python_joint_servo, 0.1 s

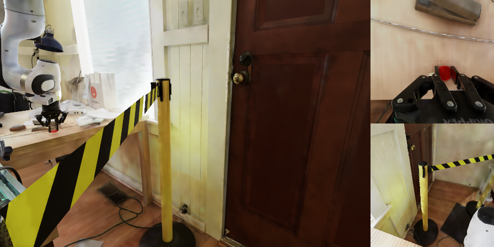R joints 21 35 23 -135 9 179 126, 362 411 26, 1 29 -96, 100 -9 -2, 30. Camera -21 -697 329, 78 56 -28, 58 -81 -1
arm.servo_j([0.373, 0.620, 0.405, -2.350, 0.153, 3.127, 2.204])
arm.gripper.move(0.030)

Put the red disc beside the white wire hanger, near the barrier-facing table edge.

arm.servo_j([0.346, 0.611, 0.427, -2.391, 0.147, 3.176, 2.179])
arm.gripper.move(0.000)
